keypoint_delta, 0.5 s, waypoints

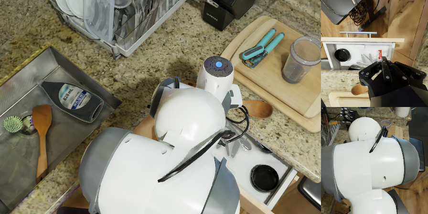R 135 1002 441, 0 100 0, -77 0 64, 3. Camera 1199, 0 89 45, 100 0 0

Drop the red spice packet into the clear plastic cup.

R505556509518500486484500514
